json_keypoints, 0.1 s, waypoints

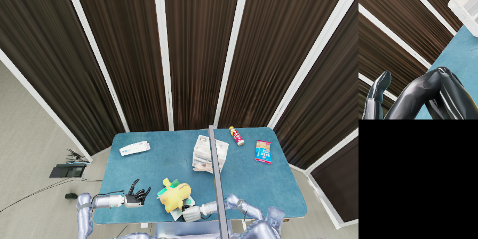R 213 44 51, 29 17 -94, -51 86 0, 28, tips -15 94 110, -32 120 137, -33 83 83, -47 78 71, -63 78 62. L 317 281 255, 93 -38 -2, -27 -62 -74, 83, tips 18 77 131, 28 145 138, 35 82 82, 45 77 65, 61 80 55. Camera -57 69 1289, 63 -1 -78, -4 -100 -3
{"right": {"points": [178.1, 22.8, 163.8, 225.0, 23.0, 50.8, 200.7, 64.4, 51.0], "thumb": [-15.2, 94.2, 110.1], "index": [-31.7, 120.0, 136.5], "middle": [-33.3, 83.0, 83.1], "ring": [-46.6, 77.7, 70.8], "little": [-62.7, 78.4, 62.1]}, "left": {"points": [205.6, 326.5, 257.8, 302.9, 249.8, 216.9, 330.6, 312.9, 292.9], "thumb": [17.8, 77.1, 131.1], "index": [28.4, 145.0, 138.4], "middle": [34.7, 82.0, 81.7], "ring": [45.2, 77.1, 65.1], "little": [60.7, 80.5, 54.5]}}

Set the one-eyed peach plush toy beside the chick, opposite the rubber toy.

{"right": {"points": [178.4, 23.2, 162.7, 230.6, 14.5, 49.8, 196.4, 73.0, 49.8], "thumb": [-16.7, 91.8, 115.2], "index": [-31.5, 125.7, 137.9]}, "left": {"points": [205.6, 326.5, 257.3, 303.2, 250.5, 216.9, 330.4, 312.5, 291.6], "thumb": [18.0, 75.8, 132.1], "index": [28.2, 145.8, 138.3]}}
